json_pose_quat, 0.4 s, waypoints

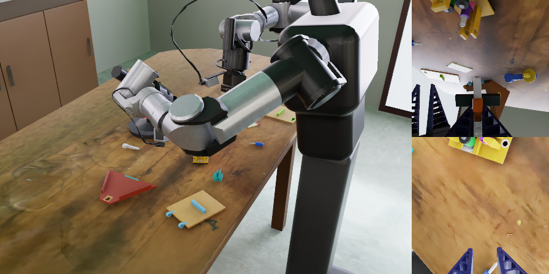R 276 -16 110, -5 36 -93, 71 -64 -29, 23. L 372 104 140, -14 -70 -70, 98 -1 -18, 9. Camera -241 1130 788, 40 -76 -51, -88 -47 0
{"right": {"position": [0.276, -0.016, 0.110], "rotation": [0.181, -0.904, -0.384, -0.047], "gripper": 0.023}, "left": {"position": [0.372, 0.104, 0.140], "rotation": [0.207, 0.632, 0.671, -0.328], "gripper": 0.009}}

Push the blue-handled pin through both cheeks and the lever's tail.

{"right": {"position": [0.215, -0.048, 0.075], "rotation": [0.059, -0.976, -0.208, -0.001], "gripper": 0.024}, "left": {"rotation": [0.207, 0.632, 0.671, -0.327], "gripper": 0.000}}
